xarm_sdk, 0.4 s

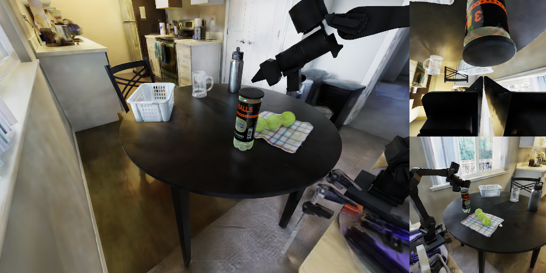R 399 137 262, 75 26 -61, -33 94 -1, 1. Camera 66 591 410, 66 -51 -56, -61 -79 0
arm.set_servo_cartesian([399.5, 136.7, 262.5, -179.5, 52.6, -160.1])
arm.set_gripper_position(13)

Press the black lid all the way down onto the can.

arm.set_servo_cartesian([377.0, 128.7, 270.5, -179.4, 56.6, -160.1])
arm.set_gripper_position(422)
